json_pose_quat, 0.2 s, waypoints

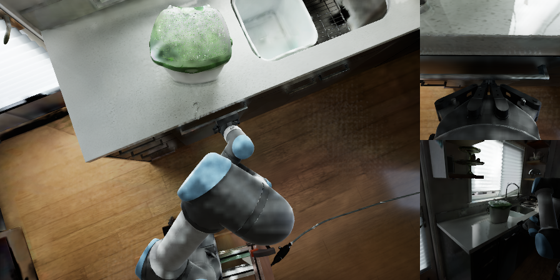R 559 -241 -97, 56 7 -82, 14 -99 0, 1. Camera 360 -129 919, 12 -3 -99, -25 -97 0
{"arm": {"position": [0.559, -0.241, -0.097], "rotation": [0.019, -0.953, -0.065, -0.295], "gripper": 0.001}}

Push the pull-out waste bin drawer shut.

{"arm": {"position": [0.565, -0.239, -0.095], "rotation": [0.018, -0.951, -0.069, -0.300], "gripper": 0.000}}
